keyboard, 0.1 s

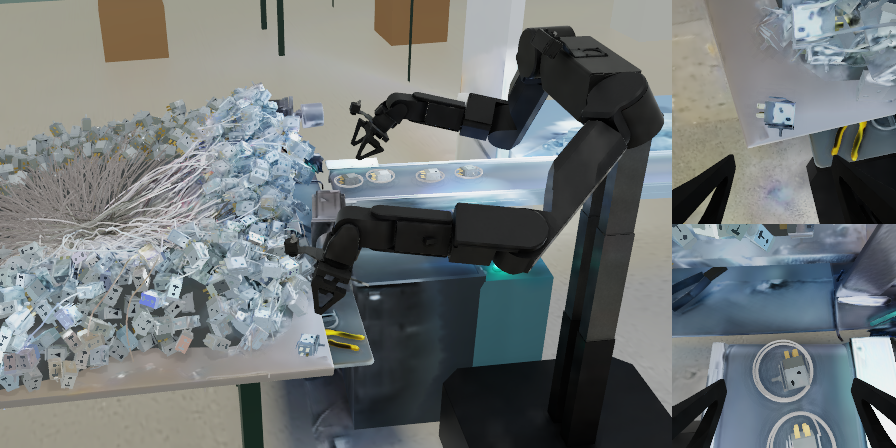R 62 960 2210, -66 75 -7, -12 -1 99, 99. L -27 914 1370, -32 95 -2, 10 5 99, 74. Camera 1031, 0 48 88, 100 0 0

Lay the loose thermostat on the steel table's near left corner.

-
